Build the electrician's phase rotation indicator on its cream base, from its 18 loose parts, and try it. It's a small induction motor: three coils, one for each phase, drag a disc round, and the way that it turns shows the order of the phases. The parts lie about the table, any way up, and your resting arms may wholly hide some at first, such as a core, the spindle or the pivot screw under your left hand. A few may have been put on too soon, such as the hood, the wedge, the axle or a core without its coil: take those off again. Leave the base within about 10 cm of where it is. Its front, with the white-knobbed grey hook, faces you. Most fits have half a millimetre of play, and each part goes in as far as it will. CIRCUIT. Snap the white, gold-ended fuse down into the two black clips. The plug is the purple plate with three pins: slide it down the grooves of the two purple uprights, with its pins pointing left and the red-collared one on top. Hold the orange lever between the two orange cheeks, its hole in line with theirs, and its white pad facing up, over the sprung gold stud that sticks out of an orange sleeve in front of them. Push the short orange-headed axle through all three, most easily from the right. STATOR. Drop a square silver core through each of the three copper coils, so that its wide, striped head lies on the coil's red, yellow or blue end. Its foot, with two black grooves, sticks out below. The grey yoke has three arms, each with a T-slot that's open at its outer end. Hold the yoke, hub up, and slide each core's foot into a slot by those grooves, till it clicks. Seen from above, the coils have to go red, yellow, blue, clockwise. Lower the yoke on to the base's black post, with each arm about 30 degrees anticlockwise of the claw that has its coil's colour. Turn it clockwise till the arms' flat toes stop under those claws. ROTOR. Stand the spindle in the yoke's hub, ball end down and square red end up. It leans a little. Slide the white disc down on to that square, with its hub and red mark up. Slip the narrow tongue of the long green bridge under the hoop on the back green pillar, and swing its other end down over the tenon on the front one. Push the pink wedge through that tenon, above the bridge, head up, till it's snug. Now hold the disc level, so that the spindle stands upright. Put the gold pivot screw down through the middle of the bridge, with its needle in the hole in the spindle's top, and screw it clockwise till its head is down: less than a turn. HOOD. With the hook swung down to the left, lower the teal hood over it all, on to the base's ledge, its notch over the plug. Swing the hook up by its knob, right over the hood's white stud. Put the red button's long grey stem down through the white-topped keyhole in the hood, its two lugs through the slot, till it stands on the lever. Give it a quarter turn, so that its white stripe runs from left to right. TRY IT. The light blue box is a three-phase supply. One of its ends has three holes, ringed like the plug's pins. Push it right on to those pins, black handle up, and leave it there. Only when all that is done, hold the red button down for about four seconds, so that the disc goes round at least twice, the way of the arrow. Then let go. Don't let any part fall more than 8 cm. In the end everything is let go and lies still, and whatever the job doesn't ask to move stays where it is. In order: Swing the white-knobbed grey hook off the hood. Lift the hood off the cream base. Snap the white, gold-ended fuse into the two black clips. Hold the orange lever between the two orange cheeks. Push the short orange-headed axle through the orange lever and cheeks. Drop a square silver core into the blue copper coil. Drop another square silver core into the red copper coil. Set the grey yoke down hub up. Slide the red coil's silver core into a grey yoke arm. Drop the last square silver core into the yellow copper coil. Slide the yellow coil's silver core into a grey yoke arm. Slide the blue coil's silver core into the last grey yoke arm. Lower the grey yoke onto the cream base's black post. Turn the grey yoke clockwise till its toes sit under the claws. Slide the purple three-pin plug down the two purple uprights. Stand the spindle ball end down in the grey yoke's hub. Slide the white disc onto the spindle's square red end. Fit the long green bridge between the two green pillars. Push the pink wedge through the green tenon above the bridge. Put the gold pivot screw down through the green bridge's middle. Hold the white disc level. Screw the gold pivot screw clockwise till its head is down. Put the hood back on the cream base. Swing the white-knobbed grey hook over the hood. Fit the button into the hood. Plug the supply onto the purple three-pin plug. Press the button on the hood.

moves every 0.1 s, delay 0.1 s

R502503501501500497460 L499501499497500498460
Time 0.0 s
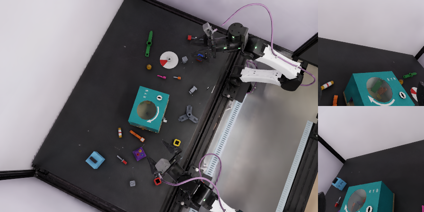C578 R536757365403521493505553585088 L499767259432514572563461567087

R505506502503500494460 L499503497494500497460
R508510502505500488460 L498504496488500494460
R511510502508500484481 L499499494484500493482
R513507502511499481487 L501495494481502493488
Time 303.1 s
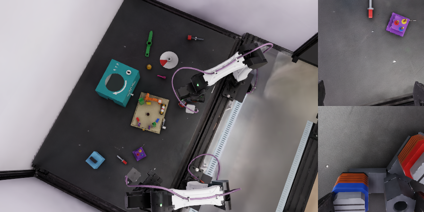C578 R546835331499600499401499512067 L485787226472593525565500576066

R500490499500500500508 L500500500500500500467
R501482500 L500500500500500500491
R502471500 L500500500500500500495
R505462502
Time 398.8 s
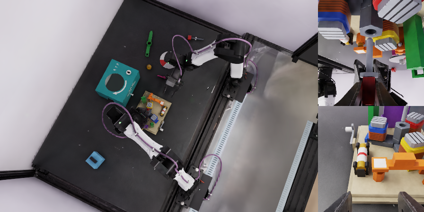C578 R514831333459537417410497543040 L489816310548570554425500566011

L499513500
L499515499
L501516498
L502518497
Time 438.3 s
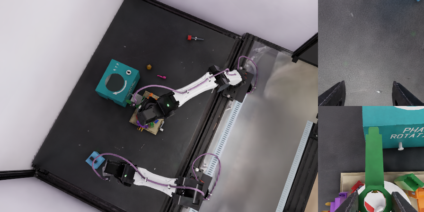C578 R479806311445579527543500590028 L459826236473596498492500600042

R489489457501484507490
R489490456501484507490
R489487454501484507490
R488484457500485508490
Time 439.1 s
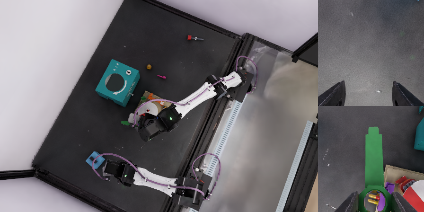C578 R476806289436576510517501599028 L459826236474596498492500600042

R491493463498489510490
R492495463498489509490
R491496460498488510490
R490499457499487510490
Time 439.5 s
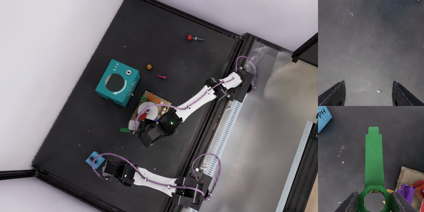C578 R476809282434575505510502599028 L459826236474596498492500600042

R491503461499488509490
R492504466500490508490
R493499474500491507490
R493495480500493506490
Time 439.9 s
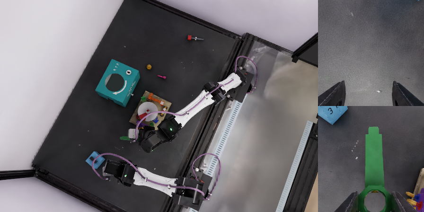C578 R475815275433575501501500600028 L459826236474596498492500600042

R492496484500493506490
R492499487499493507490
R492510488499493507490
R493523489499493507490
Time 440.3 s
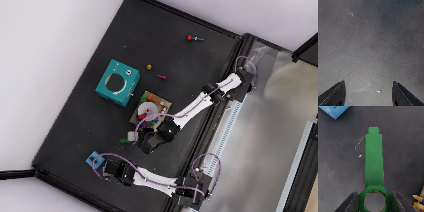C578 R475821273434576499497499600028 L459826236474596498492500600042

R493511490498494508490
R490504488496495510490
R488497487495496512490
R488498488495497511490
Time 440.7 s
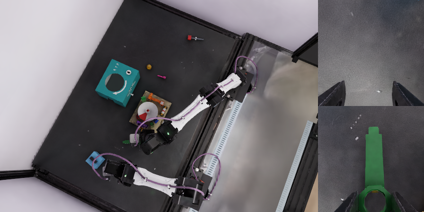C578 R476833273436577498494497600028 L459826236474596498492500600042

R490500490496497510490
R490495490496497509490
R492497491497497509490
R493498491498498508490
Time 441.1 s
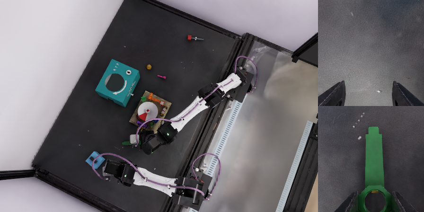C578 R475836272434575496493499600028 L459826236474596498492500600042

R494500492498498507490
R494499493498498507490
R494501494499498506490
R495504494499498506490
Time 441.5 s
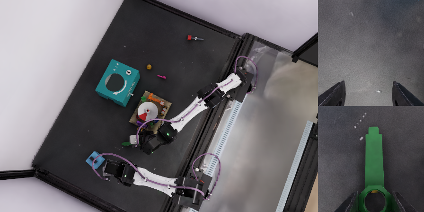C578 R474838272433574495493500600028 L459826236474596498492500600042

R495502494499498506490
R495500494499498506490
R495497494499498506490
R495495494499498506490
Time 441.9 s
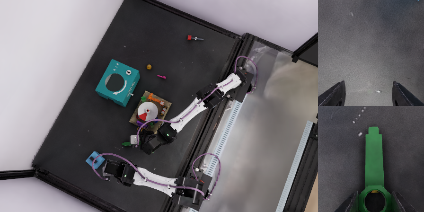C578 R474840272433574495493500600028 L459826236474596498492500600042

R496494494499498505490
R496494494500498505490
R496495495500498505490
R496495496500498505490
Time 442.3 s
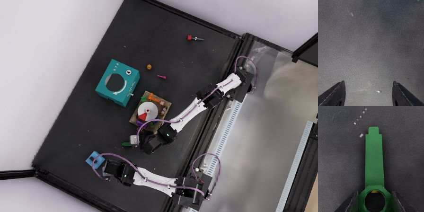C578 R474840271432573495492500600028 L459826236474596498492500600042

R496495497500499504490
R497493498499500504490
R497491498499500503490
R498493499
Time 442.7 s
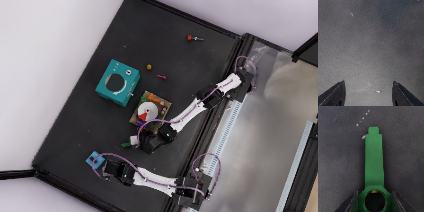C578 R473841271430572493491500600028 L459826236474596498492500600042

R499494500
R500494500
R500494500
R500495500
R500495500
R500495500
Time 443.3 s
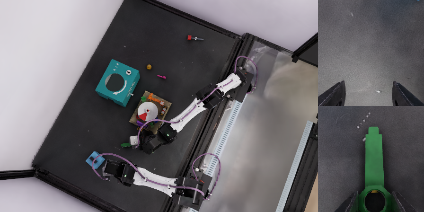C578 R473840271430571493491500600028 L459826236474596498492500600042

R500495499
R500495499
R500495499
R500496499
R500496499
R500496499
R500496499
R500496499
R501498497499500501490
R502500496498500502490
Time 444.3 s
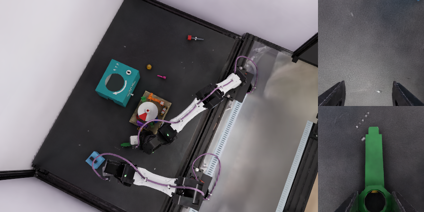C578 R473841271430571494491499600028 L459826236474596498492500600042

R502500496
R501503497
R500506499
R500507501
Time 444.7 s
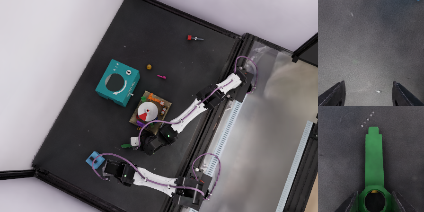C578 R474840270430571493490500600028 L459826236474596498492500600042

R500509502
R500509502
R500508502
R500507502
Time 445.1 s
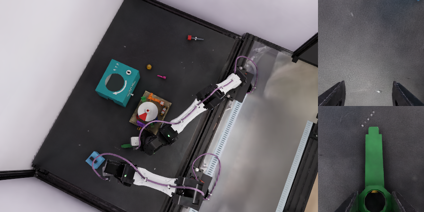C578 R474841269429570493490500600028 L459826236474596498492500600042

R500507502
R500507502
R501507502
R501506502
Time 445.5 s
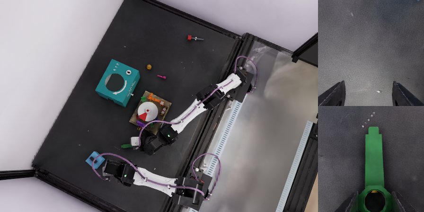C578 R474842270429570493490500600028 L459826236474596498492500600042

R500504502
hold
hold
hold
